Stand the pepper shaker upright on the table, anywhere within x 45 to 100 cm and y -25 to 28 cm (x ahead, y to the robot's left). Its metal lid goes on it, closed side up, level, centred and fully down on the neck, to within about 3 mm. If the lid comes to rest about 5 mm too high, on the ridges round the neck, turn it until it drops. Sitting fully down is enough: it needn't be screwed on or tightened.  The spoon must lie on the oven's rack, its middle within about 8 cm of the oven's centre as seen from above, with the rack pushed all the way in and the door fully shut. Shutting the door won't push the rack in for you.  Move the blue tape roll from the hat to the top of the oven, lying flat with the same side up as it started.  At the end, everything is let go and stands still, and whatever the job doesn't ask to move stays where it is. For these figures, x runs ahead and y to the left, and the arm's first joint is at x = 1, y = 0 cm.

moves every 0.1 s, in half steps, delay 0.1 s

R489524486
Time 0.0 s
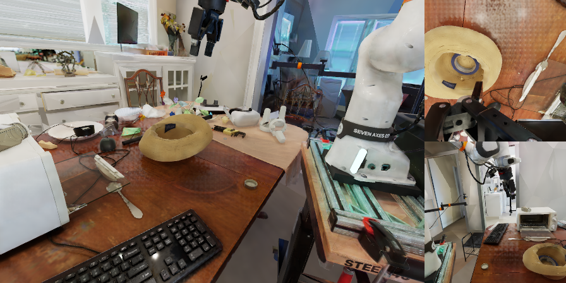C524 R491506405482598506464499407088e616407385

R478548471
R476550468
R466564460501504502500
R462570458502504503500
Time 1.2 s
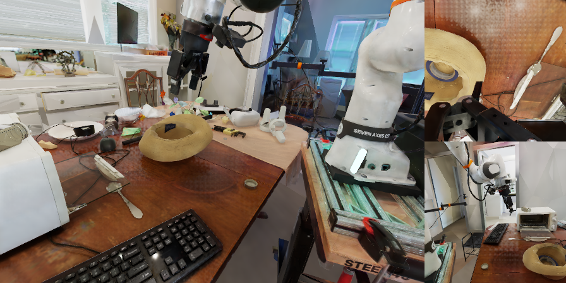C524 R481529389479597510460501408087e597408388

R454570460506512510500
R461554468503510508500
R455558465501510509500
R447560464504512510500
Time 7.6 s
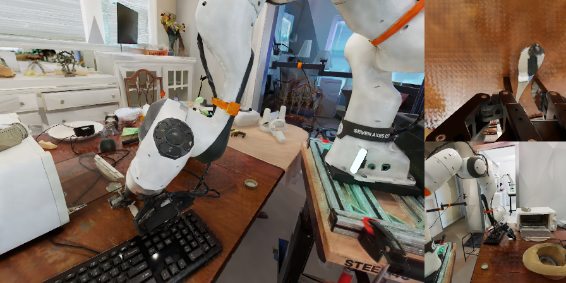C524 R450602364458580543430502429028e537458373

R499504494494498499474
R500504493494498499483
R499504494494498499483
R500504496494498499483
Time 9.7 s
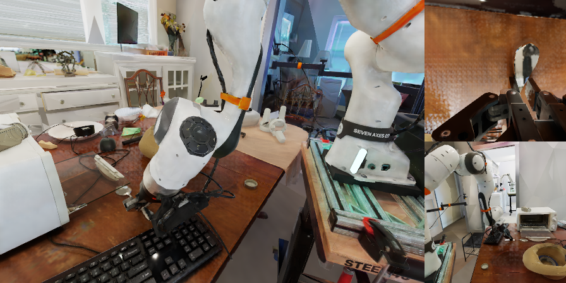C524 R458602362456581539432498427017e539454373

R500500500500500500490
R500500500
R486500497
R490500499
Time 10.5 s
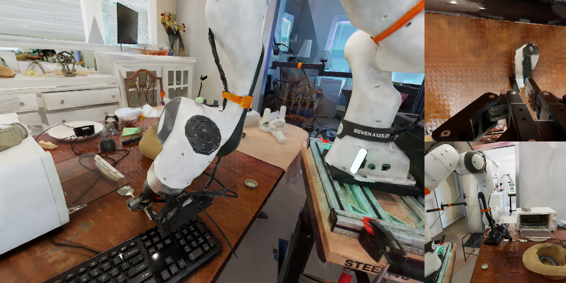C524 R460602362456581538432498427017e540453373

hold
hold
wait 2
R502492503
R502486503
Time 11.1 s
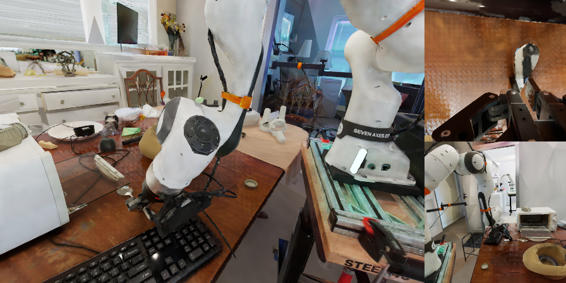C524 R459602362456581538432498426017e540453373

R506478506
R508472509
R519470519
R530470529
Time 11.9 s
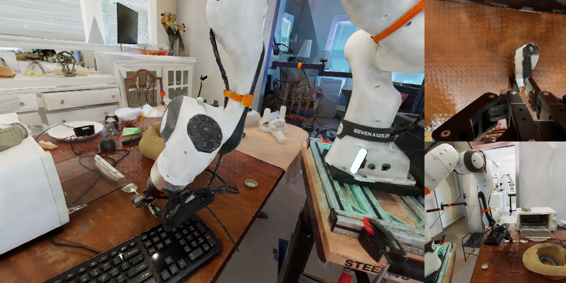C524 R462602366457581540432500427017e540451374

R551428544
R545402543
R540382541495500503490
R539374540
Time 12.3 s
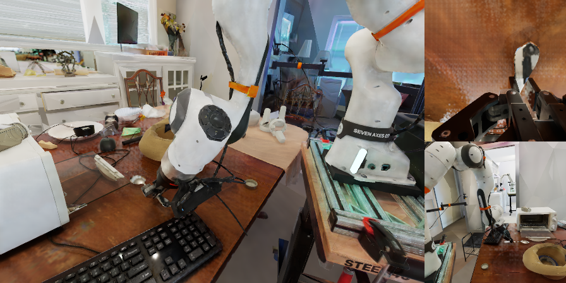C524 R466599372458581540432501427017e542447376

R536400527
R537430517
R533458508
R532476502
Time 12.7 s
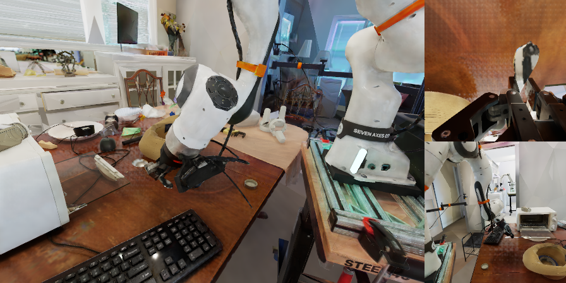C524 R466586377456581540431499427017e549437379

R526482500
R523480500
R517478501
R511480503
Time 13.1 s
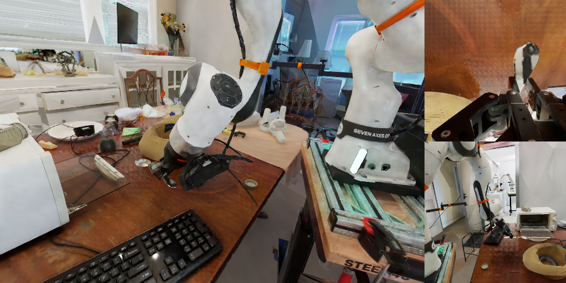C524 R469585377457581539432499427017e550435379

R506486501
R501494502
hold
R497506502
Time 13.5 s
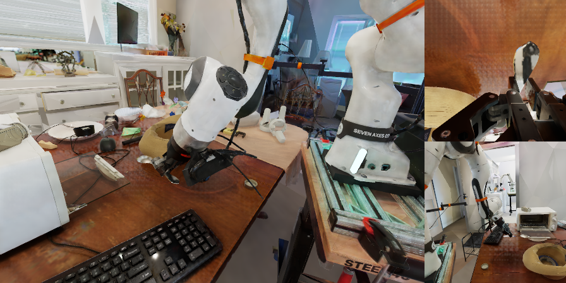C524 R471582377456581539432498427017e552433380

R496506500
R497506499
R496506498
R496506498
R496506498
R496506498
R496506498
R482504504499490498490
R466500509498478497490
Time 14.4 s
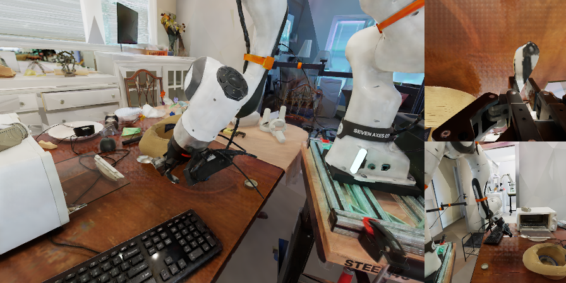C524 R471582377456581538433499426017e552433380

R445494518497464492490
R433490525498456489490
R425490527497452488490
R423490527498450489490
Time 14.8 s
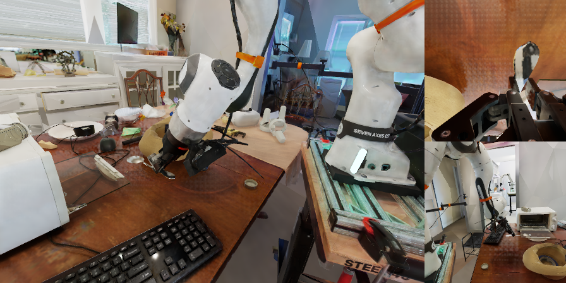C524 R465581379454584529447500415017e551434384

R420492523498448489490
R420494519498446489490
R419496517496446490490
R421498513496450493490
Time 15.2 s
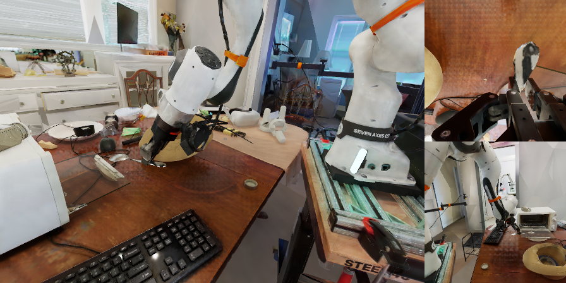C524 R455578384453587515471501404017e548437391

R437502508498464497490
R437502508497462499490
R437502504497460499490
R444498501496466500490
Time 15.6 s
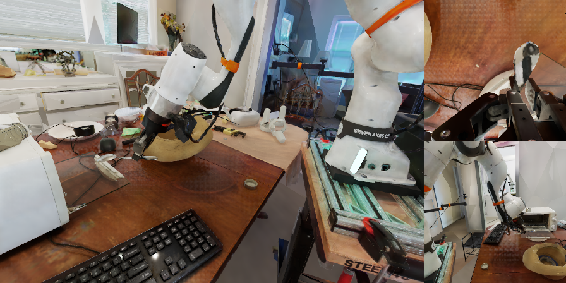C524 R447578387454589504492501400017e545441397

R438496510495462503490
R432498519495458508490
R424500521495454510490
R419504522494452513490
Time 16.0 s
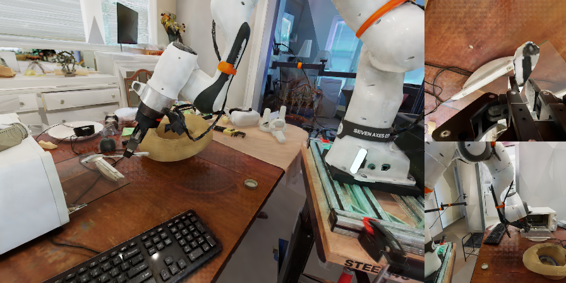C524 R440577388453588494511499401017e545445410

R417506518494452513490
R415506515491452512490
R413506512490452514490
R412506510488450515490
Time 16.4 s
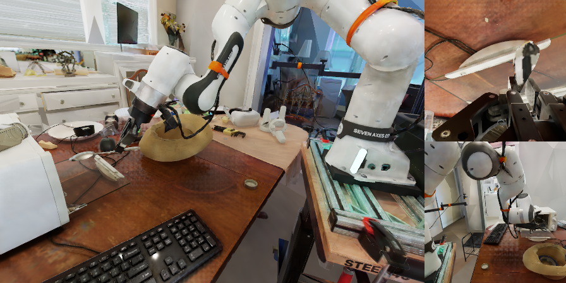C524 R430576394451585480540501408017e548460432

R404510489486458516490
R398512469486468516490
R413516458487478510490
R420518435488492507490
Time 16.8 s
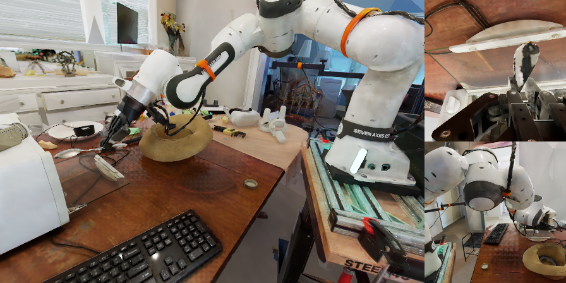C524 R419576396450580467558502418017e550477443

R425516421491506505490
R432512420493510504490
R428506415493516504490
R426506419493522504490
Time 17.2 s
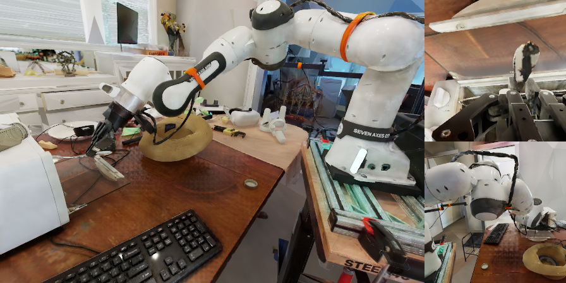C524 R410579386447576463558501419017e545486437

R431504430495522503490
R431506430496524505490
R431504430494524506490
R433504433494524506490
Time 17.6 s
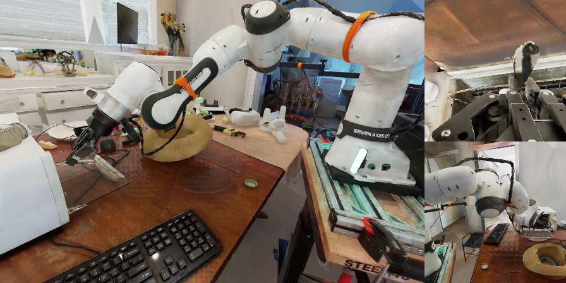C524 R402580376442574467551501414017e538489425

R437504440496522505490
R442502449496518505490
R449500459496516505490
R457500468495514503490
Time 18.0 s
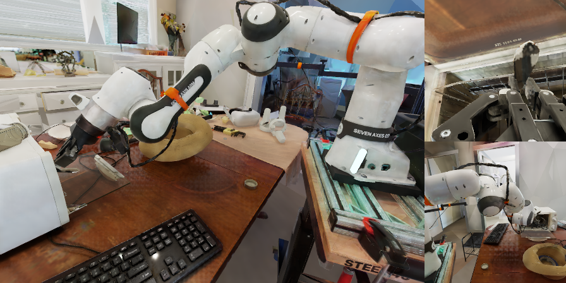C524 R396581367438573470544501410017e534492414

R466500479497512502490
R470500481497512502490
R472498482497510502490
R475498478496510500490
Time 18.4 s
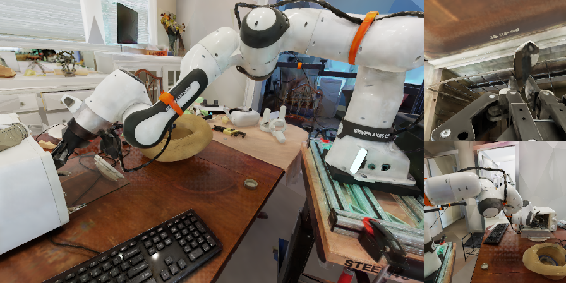C524 R392582364436572472542501409017e532495409

R475498475496510500490
R474500474496510500490
R476500477497508499490
R481498481497508499490e495508461
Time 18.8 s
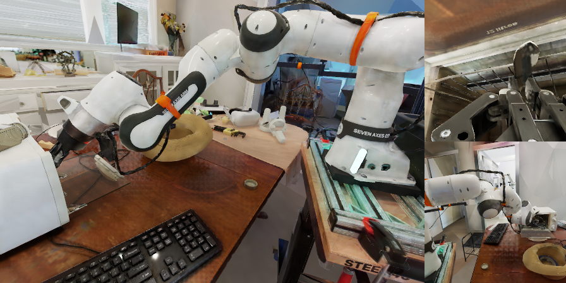C524 R390582362435571473540501408017e532497406

R485498488497506499490e494502468
R489498490
R492498491
R496500493
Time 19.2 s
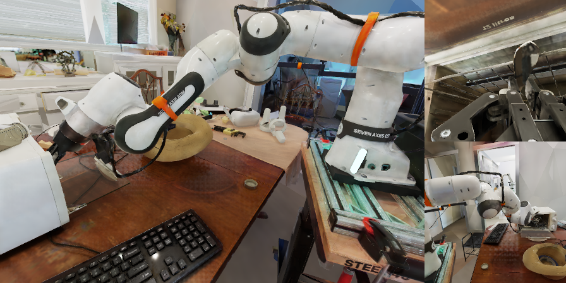C524 R389582361434570473538499407017e532498403

R496500493
R500500496
hold
hold
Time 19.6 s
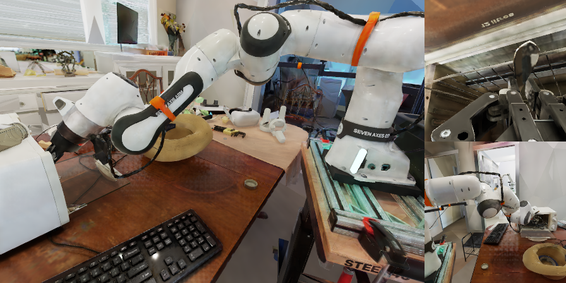C524 R388582360434570473537500407017e531498401

hold
hold
hold
R502498499501500497519
R502498499501500497519
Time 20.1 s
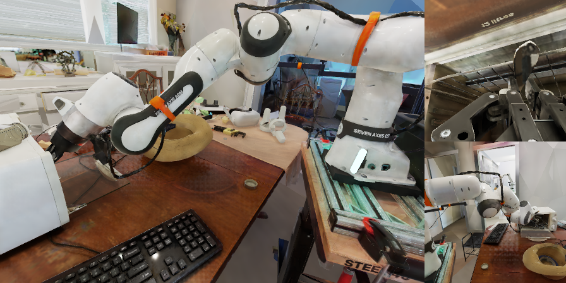C524 R388582360434570474537500407017e531498401

R502498499501500497519
R502498499500500500511
hold
hold
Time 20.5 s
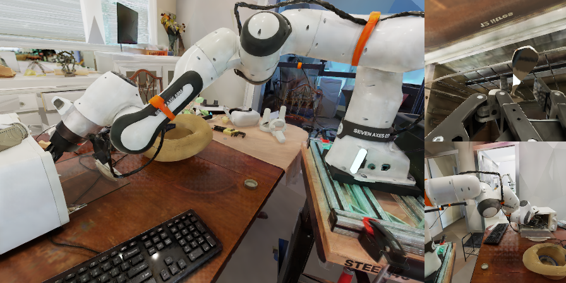C524 R388582360434571474537500407036e531497401

hold
R518480506
R533460512
R554442518498496501500
R574432525497492499500
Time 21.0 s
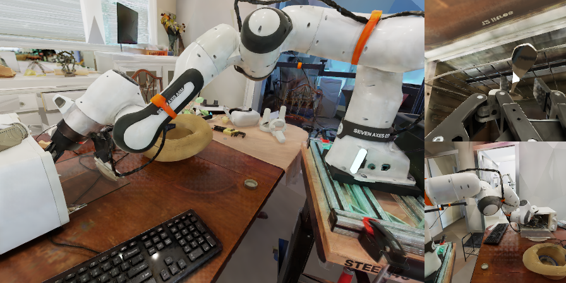C524 R389580361434570474537501407036e531494403

R585456520497478499492
R593484513496466498492
R591506498494456501488
R584514488493450504494
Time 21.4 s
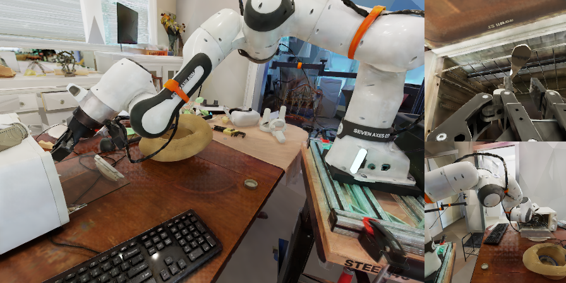C524 R398575365438572469546501411027e534484414

R571512482491448508490
R561510481489448512494
R551510483487450513489
R544510487486452516493
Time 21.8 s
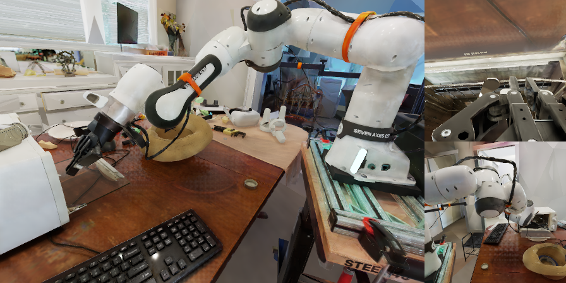C524 R412581364450573454568499426014e541489430

R517526482486466516487e527582528
R494540475488480515491e506574494
R481528477490490511494
R471510483492496510500
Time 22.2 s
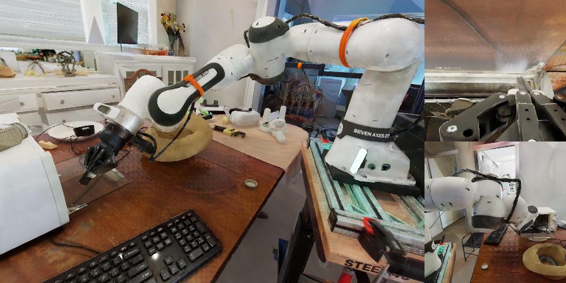C524 R419587363458571443580498440000e545497436

R465496496495502510500
R462486507496504509500
R448482497496504509500
R437482482496504509500
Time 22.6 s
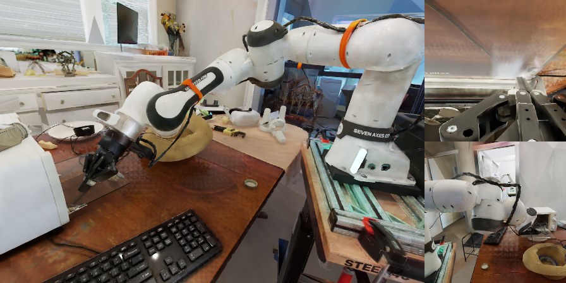C524 R420590359460570441582498442000e544500435

R445488480495504508500
R450494472496504505500e471508450
R454500475497504502500e473504449
R453500482
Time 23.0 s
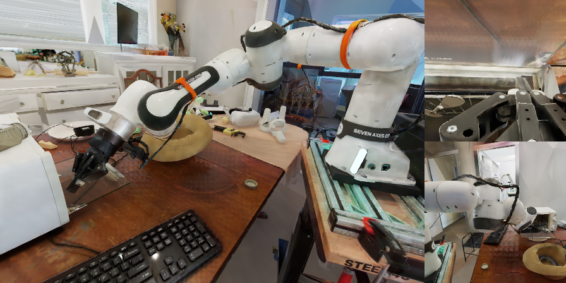C524 R415588356458568440581499442000e542501431

R458498493503504505500
R463498497503504505500
R466500502
R468500501e484494467
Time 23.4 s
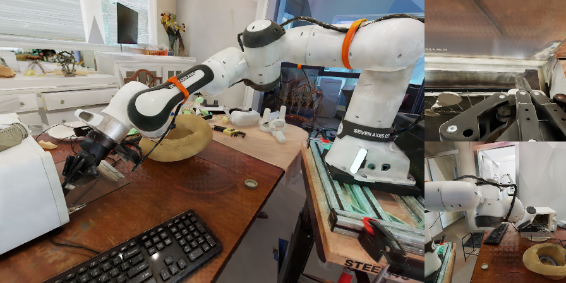C524 R412588351458567439581498442000e539501425

R471500502e486492469
R469498500
R468494498503502505500
R471492502503502505500
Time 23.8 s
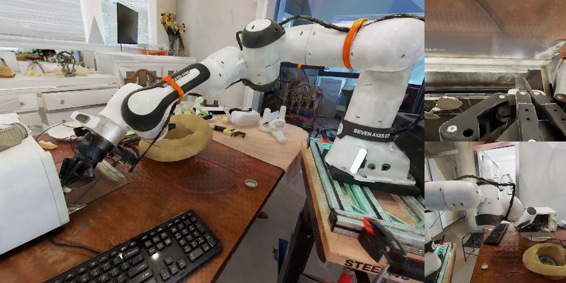C524 R410589349458567438581497442000e538501422

R474490507503504505500e489488479
R476490508503504505500e491488482
R477488509503504505500
R479488511505504504500
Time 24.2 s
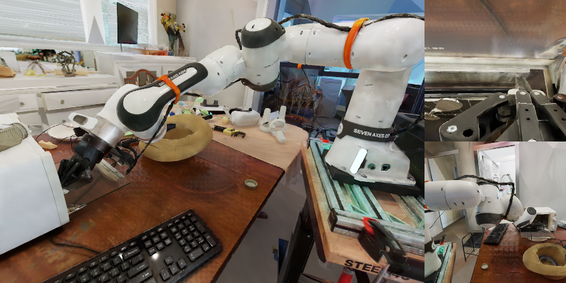C524 R409590348458567438581497442000e537501420

R479488511503504505500
R480488510503504505500
R484488505
R489488502
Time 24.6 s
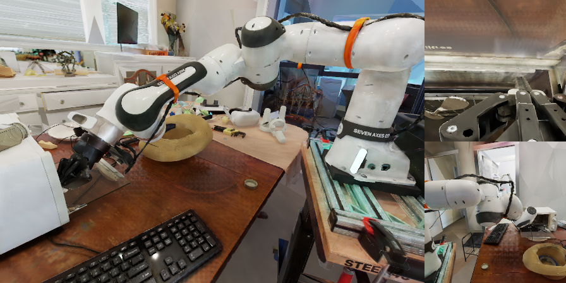C524 R408590350457567440581499441000e536500419

R492488498
R493488497
R493488497
R493488497
R493488497
R493488497
R493488497
R493488497
R493488497
R493488497
R491488494
R486488490
R486488490
R488488489
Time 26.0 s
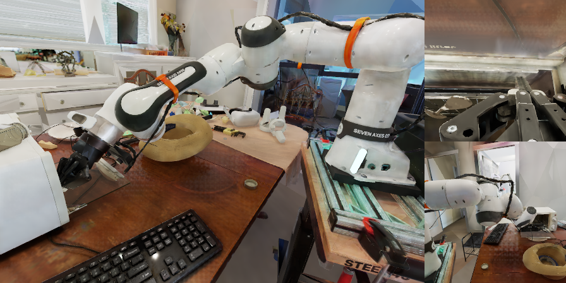C524 R407590350457568441581500441000e536500419

R488488489
R491488489
R491488489
R491488489
R491488489
R491488489
R491488489
R491488489
R491488489
R491488489
R491488489
R497492499
R504496510
R516480530
R528466553
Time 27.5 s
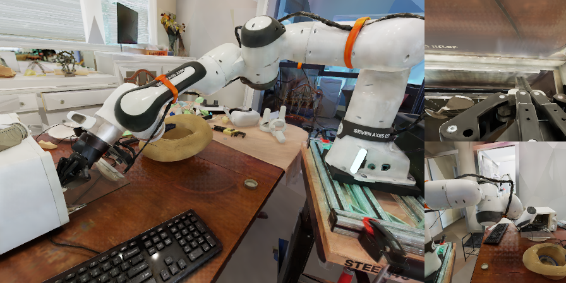C524 R407590350456568441580500441000e536500418

R550446570
R576434577498498497500e545406604
R606456576503500489500e550392600
R628482569506504482500
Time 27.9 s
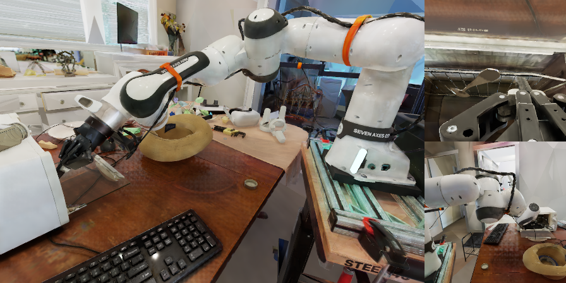C524 R405578360450565442578503437000e539493426

R639506565509506480500
R646522560509512476500
R647528559510516475500
R646528560510518475500
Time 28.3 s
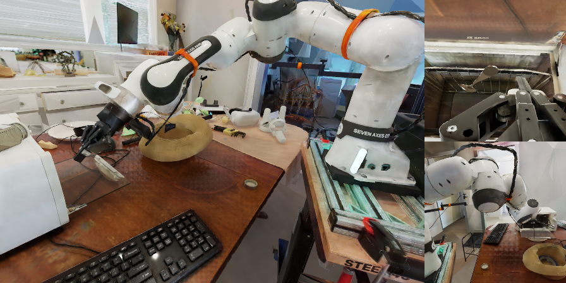C524 R416573370449568447574504433000e544479434

R623526544509512476500
R623524546509514476500
R625522550509516476500
R634522556509518476500
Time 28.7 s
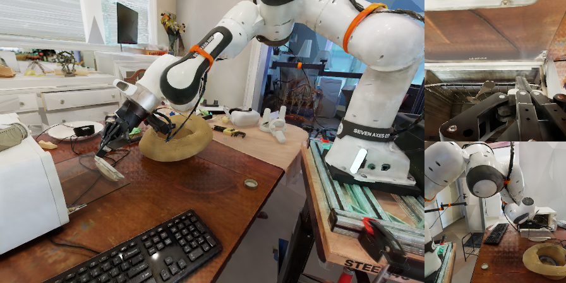C524 R426572377448573455568503427000e548467436

R616524543507514477500
R620532546507516477500
R624540548507518477500
R624546545507518477500
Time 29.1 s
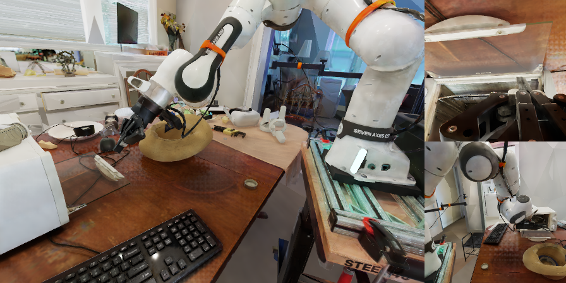C524 R436572385448577463561503421000e551456434

R602574524505514478500
R578596501503508482500
R558594488499504484500
R545602477499502487500
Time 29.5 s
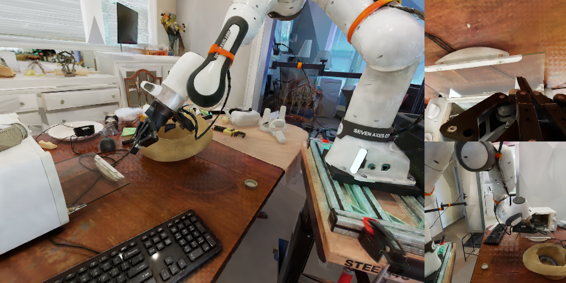C524 R444577390449581470556504417000e551451431

R535604476495502489500
R527608479495500489500
R523600481493500488500
R522594482494500490500
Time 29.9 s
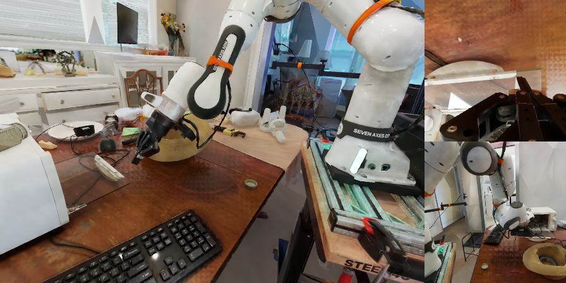C524 R445584388450582471556505417000e547455428

R521588485494500490500
R524582485494500490500
R527578486494500490500
R528576488495500491500
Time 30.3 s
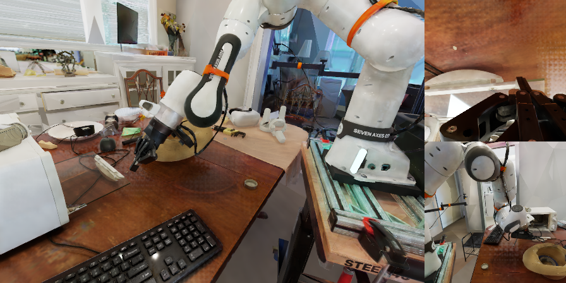C524 R443590387450582471555504417000e545460427

R529574487495498491500
R529574487496498490500
R529574487496498490500
R530568488496498490500
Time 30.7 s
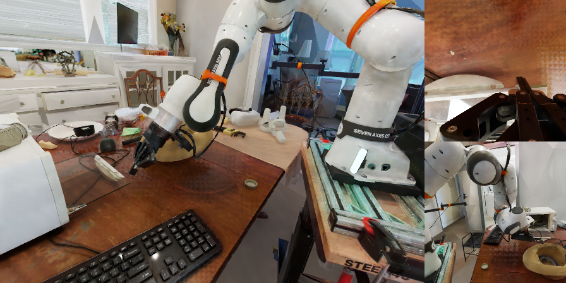C524 R443592386450581471554504416000e543462427

R532562487496498490500
R534558491495498489500
R537556491495498489500
R537556491495498489500
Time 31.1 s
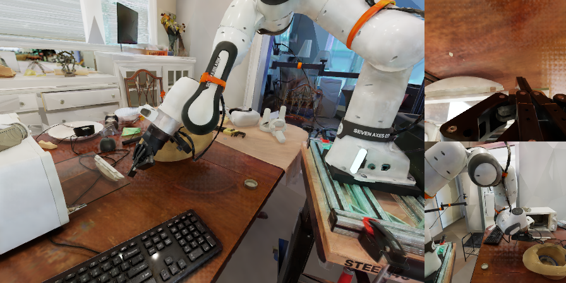C524 R442594386450581471555504416000e542464426

R539556490495498489500
R534550491495498491500
R524534492496498493500
R512516497
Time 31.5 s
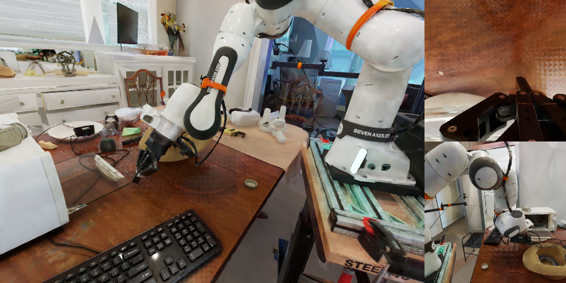C524 R446600385452583470554501416000e542466427

hold
R498492504
R497490502
R499492498
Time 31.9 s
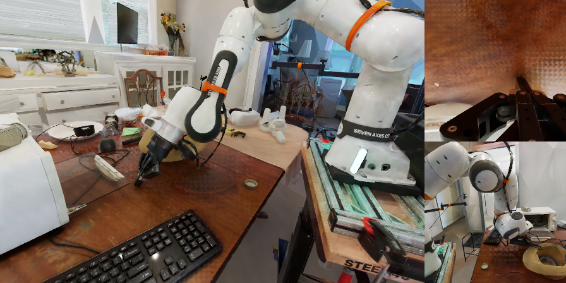C524 R446602385453583469555500416000e542468428

R501492494
R503494493
R502496496
R504498500
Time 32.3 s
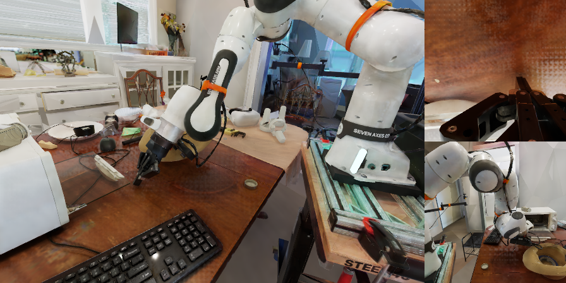C524 R446601385453583469555500417000e542468428

R506498501
R506498501
R494498490
R485498479
R475494471
R465492466
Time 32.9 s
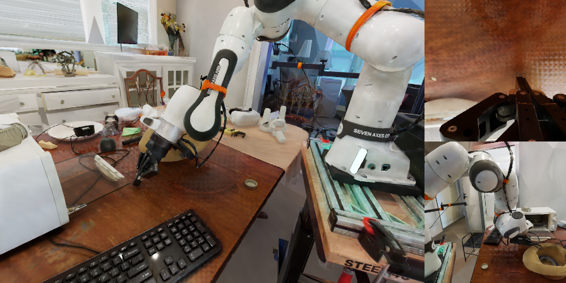C524 R446601383454583468556499417000e542468427

R465476474501498502500
R471462483498498501500
R475448494498494501500
R474432495496490505500
